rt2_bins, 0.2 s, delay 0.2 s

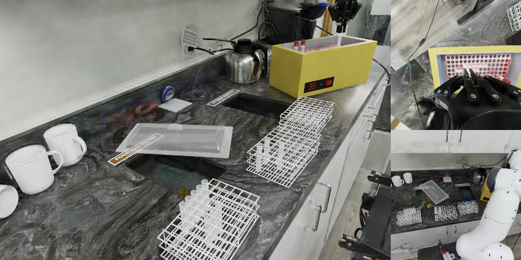R 517 -432 216, -3 0 -100, 40 92 -1, 12. Camera 105 671 414, 66 -57 -49, -68 -73 -7

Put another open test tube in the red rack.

0 128 128 128 128 127 128 254
